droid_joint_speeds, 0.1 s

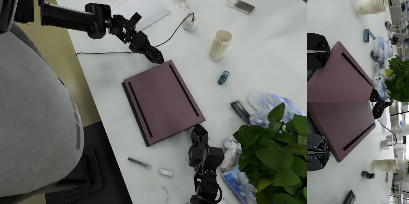R joints -24 -47 62 -82 -37 -11 22, 443 -82 33, 45 79 -42, 87 -50 -1, 0. L joints 7 46 -15 -79 28 -12 -42, 428 260 43, 56 -73 -40, -79 -61 -1, 0. Camera 205 -188 706, 15 37 -92, 93 -37 0

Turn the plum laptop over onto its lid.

[-0.02, 0.10, 0.01, 0.18, 0.02, -0.08, 0.08, 1.00, -0.04, -0.06, -0.02, 0.08, 0.00, 0.01, 0.01, 1.00]
